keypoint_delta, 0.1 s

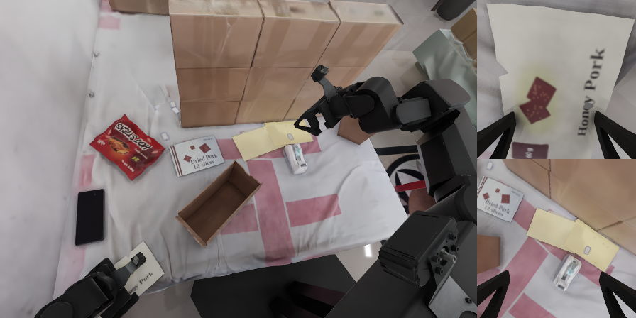R 273 439 362, -34 88 32, 70 0 72, 99. L -203 693 -64, 5 100 7, 72 1 -69, 84. Base. Camera 711, 15 89 43, 99 -17 0

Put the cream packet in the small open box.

R500500500500500500500500500 L500498499503499498497499504 B500500500
